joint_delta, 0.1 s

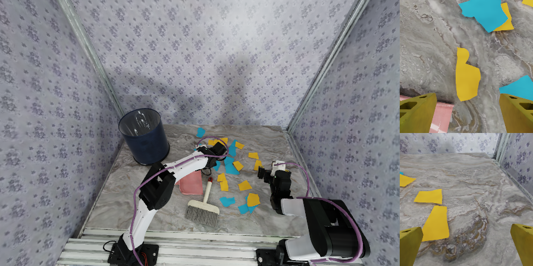R joints 0 89 20 46 12 0, 375 -345 76, 90 -22 -38, -20 -98 7, 93. L joints -44 130 105 -50 -27 -60, 418 25 52, 48 18 -86, 37 -93 2, 65. Camera -65 9 831, 68 4 -73, 4 -100 -2

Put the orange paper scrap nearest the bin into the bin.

L494504486511477494501
